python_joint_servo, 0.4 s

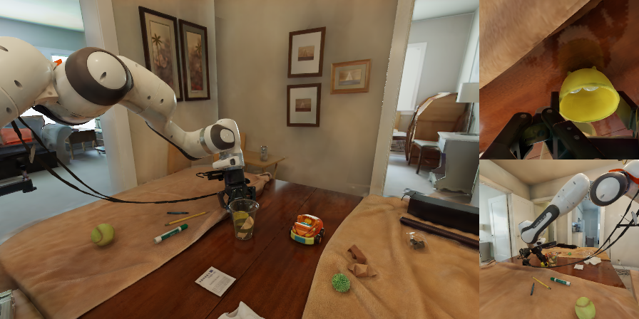R joints 31 58 -24 -71 -1 112 126, 681 107 35, -14 -40 -91, 94 -34 0, 59. Camera 192 -445 445, 64 72 -27, 75 -66 -1
arm.servo_j([0.548, 1.016, -0.412, -1.240, -0.011, 1.947, 2.206])
arm.gripper.move(0.059)

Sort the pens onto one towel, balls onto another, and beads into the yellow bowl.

arm.servo_j([0.594, 0.948, -0.422, -1.364, -0.019, 1.990, 2.227])
arm.gripper.move(0.020)
